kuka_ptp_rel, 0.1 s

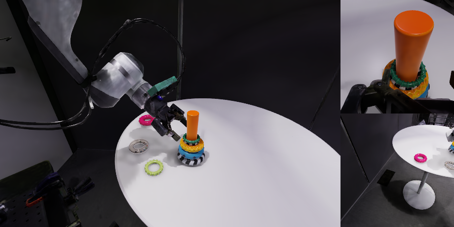R joints 2 21 -1 -126 -81 127 -41, 583 -142 116, 26 -78 -57, -95 -32 1, 88. Camera 252 -417 428, 60 64 -48, 72 -69 -2

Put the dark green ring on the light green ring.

PTP_REL {A1 -0.13, A2 0.33, A3 -0.13, A4 0.20, A5 -0.27, A6 0.20, A7 0.16}
